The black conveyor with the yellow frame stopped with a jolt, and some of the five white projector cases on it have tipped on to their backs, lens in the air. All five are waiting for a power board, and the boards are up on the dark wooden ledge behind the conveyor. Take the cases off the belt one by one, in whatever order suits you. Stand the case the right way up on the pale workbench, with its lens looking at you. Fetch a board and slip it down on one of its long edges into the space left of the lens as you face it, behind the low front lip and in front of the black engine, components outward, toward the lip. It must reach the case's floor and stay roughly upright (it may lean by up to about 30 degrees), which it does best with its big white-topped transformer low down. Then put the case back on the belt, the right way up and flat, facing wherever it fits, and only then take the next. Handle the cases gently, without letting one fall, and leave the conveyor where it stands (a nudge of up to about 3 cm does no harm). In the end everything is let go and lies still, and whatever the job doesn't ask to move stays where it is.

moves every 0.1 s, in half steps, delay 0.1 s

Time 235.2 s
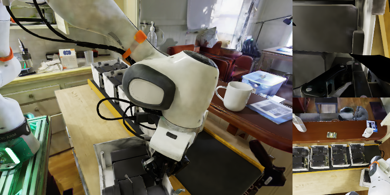C529 R513607317485599496594515529008e424485360

R501524501
R500524503
R500524503
R500524503
R500524503
R500524503
R500524503
R500524503
R500524503
R500524503
R500512500500500497521
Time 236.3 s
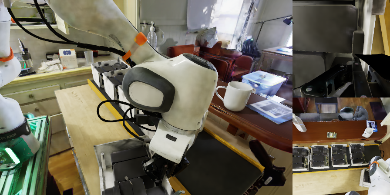C529 R513608317485599496595515529008e425485360

R500500500500500500521
R501488499500500500520
R503474500500500500510
R506444503
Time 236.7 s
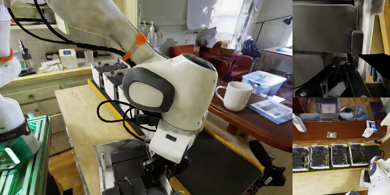C529 R513608317486599496595515529029e424485360

R505418509500498500500
R499394528501492499500
R491380546500484494500
R478374577499472490500
